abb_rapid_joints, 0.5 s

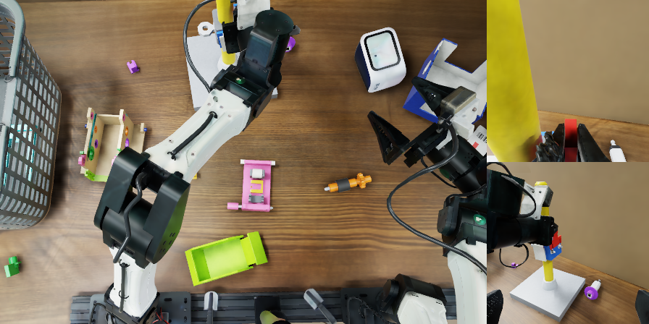R joints -18 54 32 20 -55 -1, 317 -206 310, 80 60 -3, 60 -80 -1, 94. L joints -33 118 90 10 -40 -13, 551 30 252, 96 14 -23, 15 -99 1, 8. Camera 44 41 903, 29 0 -96, -2 -100 0
T_ROB_R: MoveAbsJ [-17.8,54.0,31.6,20.4,-55.0,-1.1], vmax, fine, tool0;
T_ROB_R: g_MoveTo 94.4;
T_ROB_L: MoveAbsJ [-33.2,117.9,89.8,10.0,-39.9,-13.2], vmax, fine, tool0;
T_ROB_L: g_MoveTo 7.5;

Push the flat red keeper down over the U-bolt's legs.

T_ROB_R: MoveAbsJ [-17.8,54.0,31.7,20.4,-55.0,-1.1], vmax, fine, tool0;
T_ROB_R: g_MoveTo 94.7;
T_ROB_L: MoveAbsJ [-33.2,118.7,89.3,10.3,-40.0,-12.8], vmax, fine, tool0;
T_ROB_L: g_MoveTo 0.0;
